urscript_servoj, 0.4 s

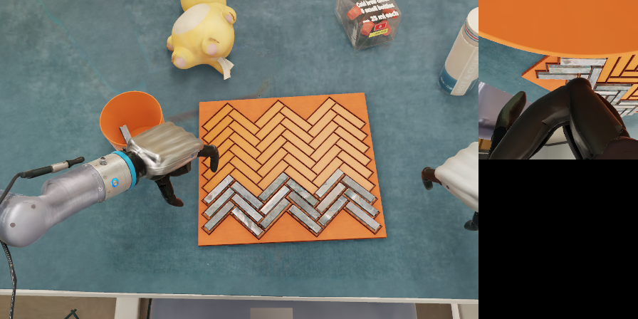R joints 25 -64 0 -107 -81 49 -34, 302 -260 87, -23 26 -94, 77 64 0, 71, tips -38 86 122, -51 143 130, -52 80 88, -62 79 67, -76 79 55. L joints -45 -72 -6 -102 66 37 18, 331 136 76, -35 -44 -83, 77 -63 1, 71, tips 23 83 127, 39 142 134, 41 76 89, 54 80 72, 68 78 57. Camera -3 -3 862, 44 8 -90, 5 -100 -6
servoj([0.4414, -1.1162, 0.0068, -1.8590, -1.4067, 0.8621, -0.5903]) # right
rq_move(81) # right
set_thumb([-0.038, 0.086, 0.122]) # right
set_index([-0.051, 0.143, 0.130]) # right
set_middle([-0.052, 0.080, 0.088]) # right
set_ring([-0.062, 0.079, 0.067]) # right
set_little([-0.076, 0.079, 0.055]) # right
servoj([-0.7864, -1.2559, -0.1034, -1.7726, 1.1469, 0.6390, 0.3216]) # left
rq_move(80) # left
set_thumb([0.023, 0.083, 0.127]) # left
set_index([0.039, 0.142, 0.134]) # left
set_middle([0.041, 0.076, 0.089]) # left
set_ring([0.054, 0.080, 0.072]) # left
set_little([0.068, 0.078, 0.057]) # left

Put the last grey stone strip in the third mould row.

rq_move(68) # right
set_thumb([-0.038, 0.086, 0.121]) # right
servoj([-0.5955, -1.1825, 0.0552, -2.1122, 1.0136, 1.0289, 0.7888]) # left
rq_move(66) # left
set_thumb([0.023, 0.084, 0.126]) # left
